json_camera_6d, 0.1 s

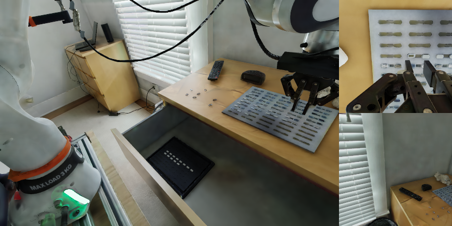R 379 -15 479, 15 78 60, -65 -38 66, 23. Camera 407, -16 -78 -60
{"arm": {"position": [0.379, -0.015, 0.479], "rotation": [-0.748, 0.491, -0.447, -0.646, -0.384, 0.660], "gripper": 0.023}}

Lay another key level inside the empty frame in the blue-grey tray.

{"arm": {"position": [0.378, -0.016, 0.479], "rotation": [-0.748, 0.493, -0.445, -0.645, -0.382, 0.662], "gripper": 0.023}}
